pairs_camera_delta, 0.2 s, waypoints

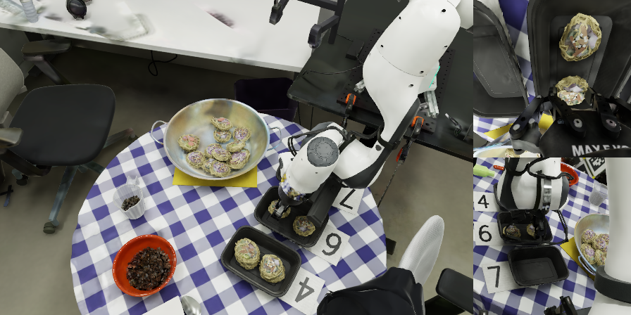R 126 150 1044, -16 48 86, -53 69 -49, 53. Camera 958, 0 -60 -80

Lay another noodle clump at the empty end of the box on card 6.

position x=-4 y=+12 z=+11 rotation rx=-1.1 ry=-0.3 rz=+0.8 grip=-38
